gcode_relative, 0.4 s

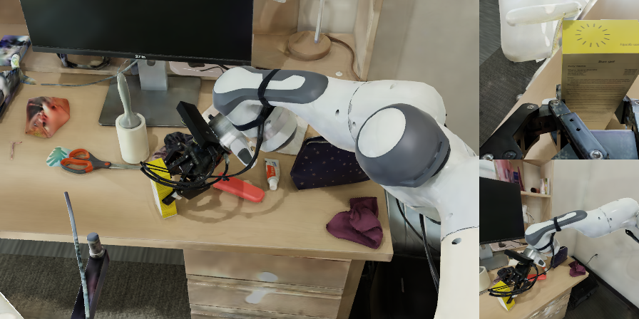R 655 318 58, -26 78 -58, 95 31 -1, 49. Camera -137 266 936, 70 -10 -71, -14 -99 0

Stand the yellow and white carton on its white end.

G91 G1 X-0.4 Y0.5 Z0.1 A0.0 B0.0 C0.0 S49.1
